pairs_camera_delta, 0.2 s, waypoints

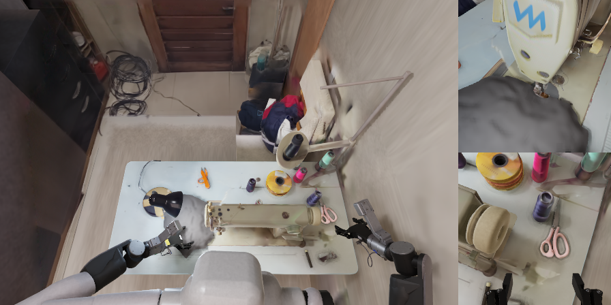R 445 273 973, -18 -8 98, 93 -33 15, 70. L -186 366 1129, 60 2 80, 52 75 -40, 70. Camera 1215, 1 -48 -88

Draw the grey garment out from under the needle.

L: rotation rx=-0.2 ry=+0.1 rz=-0.1 grip=-1
